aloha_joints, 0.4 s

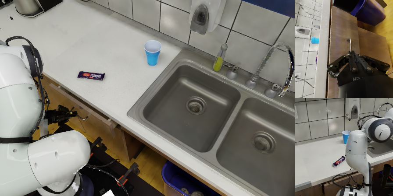R joints 60 68 18 -106 -80 94 70, 279 342 66, 79 -50 -37, -42 0 -91, 9. Camera 14 -319 1098, 46 32 -83, 58 -82 0
[1.055, 1.178, 0.307, -1.855, -1.402, 1.642, 1.216, 0.10]

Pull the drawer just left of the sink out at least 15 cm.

[1.135, 1.192, 0.371, -1.869, -1.310, 1.586, 1.289, 0.00]
